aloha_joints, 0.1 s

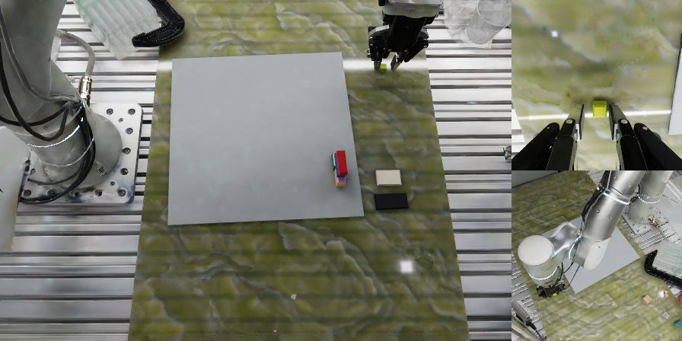R joints 30 -42 -4 97 3 49 118, 637 200 17, 0 0 -100, -100 5 0, 26. Camera 356 -357 827, 0 36 -93, 100 0 -1
[0.524, -0.729, -0.062, 1.693, 0.061, 0.855, 2.051, 0.27]

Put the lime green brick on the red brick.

[0.526, -0.730, -0.062, 1.698, 0.061, 0.862, 2.052, 0.20]
